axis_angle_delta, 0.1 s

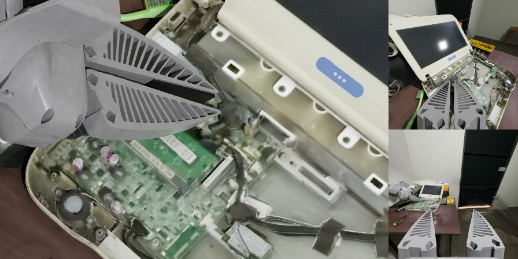R 361 -263 213, 94 0 -34, 1 -100 3, 119. L 712 61 34, 50 -53 -69, -72 -69 1, 8. Camera 447 -143 804, 30 23 -93, 60 -80 -1

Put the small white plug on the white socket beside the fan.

left position: 0.1 0.1 0.0; rotation: -0.56 -0.71 -0.42 0.1
